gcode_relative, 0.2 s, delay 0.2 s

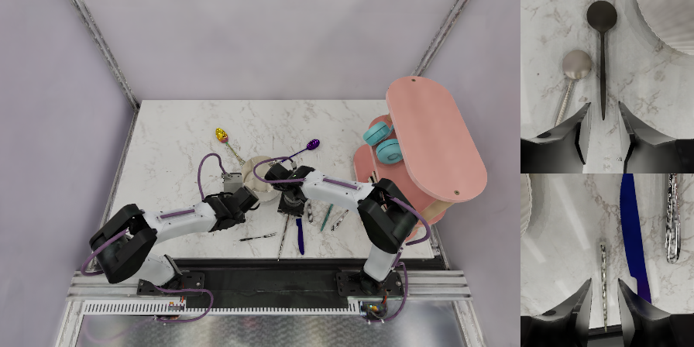R 223 -69 42, 22 -5 -97, -26 -96 -1, 27. L 225 120 40, 59 2 -81, 2 -100 -1, 26. Camera -144 24 956, 50 1 -87, 0 -100 -1

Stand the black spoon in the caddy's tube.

T1 G91 G1 X0.9 Y0.5 Z0.4 A0.1 B-0.3 C-0.1 S26.8
T2 G91 G1 X0.3 Y-0.4 Z-0.3 A0.0 B0.0 C0.0 S25.8
